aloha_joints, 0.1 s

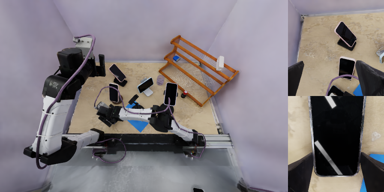R joints 77 141 119 -36 14 17, 158 245 30, 33 43 -84, 82 -57 3, 76. L joints -18 67 98 -55 -20 -2, 302 264 422, 92 5 -39, 1 -99 -12, 88. Camera -108 12 855, 48 0 -88, 0 -100 1
[-0.320, 1.172, 1.715, -0.962, -0.342, -0.033, 0.99, 1.341, 2.466, 2.068, -0.633, 0.244, 0.292, 0.85]

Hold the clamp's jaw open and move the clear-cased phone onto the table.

[-0.320, 1.172, 1.715, -0.962, -0.342, -0.033, 1.00, 1.345, 2.470, 2.081, -0.634, 0.251, 0.290, 0.39]
